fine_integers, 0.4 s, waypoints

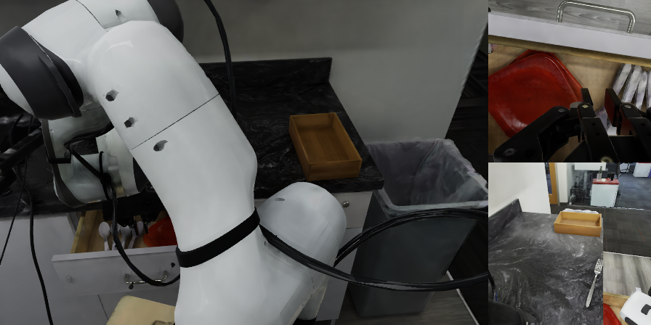R 342 399 174, 2 -1 -100, -48 88 -2, 21. Camera -283 -45 976, 75 20 -63, 26 -97 0
34239,39934,17370,-7697,30291,-292,2063

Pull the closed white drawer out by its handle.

32795,40029,11510,-5701,30858,-84,2130
